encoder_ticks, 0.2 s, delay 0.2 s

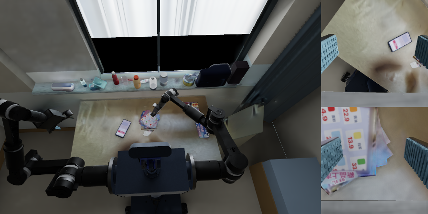R joints -15 98 -30 83 62 -7, 567 -31 71, 19 19 -96, 71 -70 0, 69. L joints -57 0 -107 76 -126 117, 301 485 499, 32 -1 -95, 61 -76 21, 84. Camera -133 -28 1413, 49 -3 -87, -5 -100 1
1878,3163,1705,2988,2758,1967,69,1403,2052,831,2908,615,3383,84

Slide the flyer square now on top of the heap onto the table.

1873,3166,1710,2986,2754,1965,29,1404,2048,826,2908,615,3383,84
